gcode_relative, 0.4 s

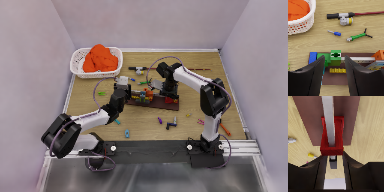R 303 -143 77, 1 -1 -100, 99 -16 1, 29. L 326 145 136, 96 -15 -24, -15 -99 2, 41. Camera -183 49 938, 49 -1 -87, -1 -100 1

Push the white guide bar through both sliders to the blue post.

T1 G91 G1 X-1.0 Y-4.0 Z12.8 A-0.6 B0.5 C-0.1 S31.4
T2 G91 G1 X0.0 Y0.0 Z0.0 A0.0 B0.0 C0.0 S41.8
